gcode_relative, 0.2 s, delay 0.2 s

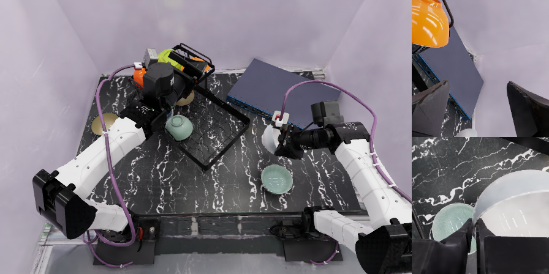R 217 -195 177, 26 68 -69, 92 -38 -3, 5. L 398 63 357, 94 -29 -17, 2 -47 88, 70. Camera -126 25 850, 51 2 -86, 0 -100 -2

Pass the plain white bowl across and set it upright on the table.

T1 G91 G1 X-2.8 Y-21.1 Z-9.7 A-5.8 B1.3 C0.2 S0.0
T2 G91 G1 X16.2 Y8.2 Z3.4 A4.1 B0.7 C-2.9 S71.1
